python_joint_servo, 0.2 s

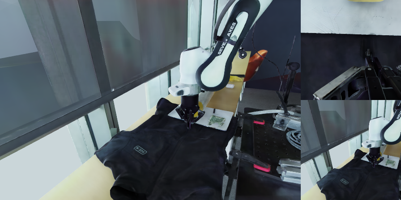R joints -4 35 5 -125 -8 160 -83, 545 18 37, -1 0 -100, -100 -2 1, 8. Camera 341 578 444, 54 -73 -41, -82 -56 -9
arm.servo_j([-0.072, 0.603, 0.089, -2.181, -0.145, 2.785, -1.454])
arm.gripper.move(0.008)

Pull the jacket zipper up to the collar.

arm.servo_j([-0.010, 0.602, 0.092, -2.184, -0.148, 2.790, -1.389])
arm.gripper.move(0.000)
